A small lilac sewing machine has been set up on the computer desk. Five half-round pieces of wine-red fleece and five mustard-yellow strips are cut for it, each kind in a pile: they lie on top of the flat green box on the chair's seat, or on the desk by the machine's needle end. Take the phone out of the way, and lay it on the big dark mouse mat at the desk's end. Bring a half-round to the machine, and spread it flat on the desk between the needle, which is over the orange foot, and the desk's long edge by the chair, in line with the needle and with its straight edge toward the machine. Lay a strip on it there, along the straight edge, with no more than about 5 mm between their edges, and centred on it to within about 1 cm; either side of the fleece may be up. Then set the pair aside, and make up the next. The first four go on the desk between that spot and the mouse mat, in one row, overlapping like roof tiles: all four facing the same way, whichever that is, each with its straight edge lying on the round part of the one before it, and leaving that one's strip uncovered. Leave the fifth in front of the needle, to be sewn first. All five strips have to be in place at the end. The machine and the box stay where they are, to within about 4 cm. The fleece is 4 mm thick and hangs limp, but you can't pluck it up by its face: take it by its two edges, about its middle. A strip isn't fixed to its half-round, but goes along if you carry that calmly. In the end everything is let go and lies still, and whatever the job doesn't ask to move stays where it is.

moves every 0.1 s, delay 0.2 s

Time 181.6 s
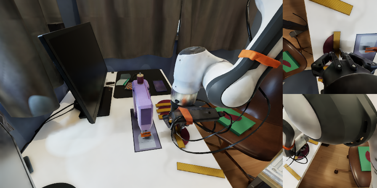C533 R536613341500600500401500488025e610460328

R502497500
R502497500
R501497500
R501498500
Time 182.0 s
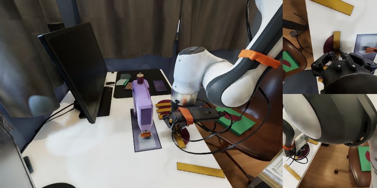C533 R537613341501600500401501488025e611460328

hold
hold
hold
hold
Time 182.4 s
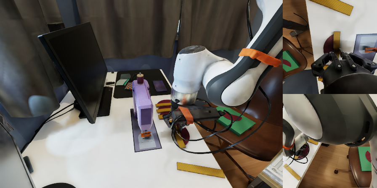C533 R536613341500600500401500488025e611460328

hold
R502501500500500500540
R501501500500500500540
R503501500500500501540
R504501501500500501540
R507502502500500501540
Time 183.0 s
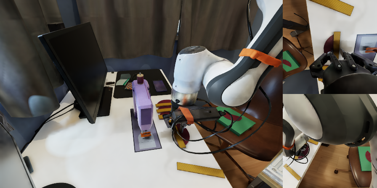C533 R537613341501600500401501488046e611460328

R508503503500500501532
R508505504500500501523
R507506504500500502513
R506506504
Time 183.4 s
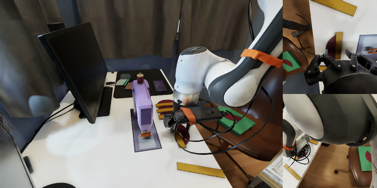C533 R540614341502600500401502488085e611460328

R503505504
R501506504
R499508503501500503500
R498508503501500503500
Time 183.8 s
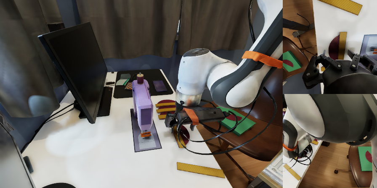C533 R543615342503600499401503488089e612460329

R497508503
R496507503
R495506504
R494506504
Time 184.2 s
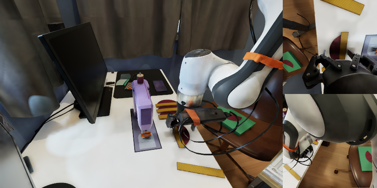C533 R543616342502600499401502488089e611460329

R494506504
R496506503
R497506501
R498504500
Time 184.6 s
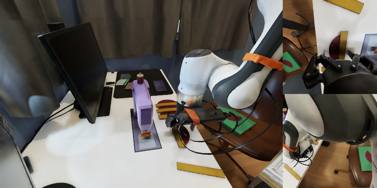C533 R542616343501600500401500488089e611460329

R498502500
R498500500
R498499501
R498498501
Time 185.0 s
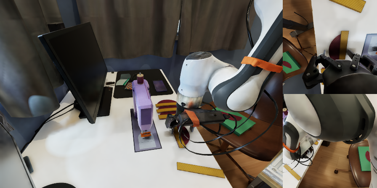C533 R542617342500600500401500488089e610461329

R498498501
R498499501
hold
hold
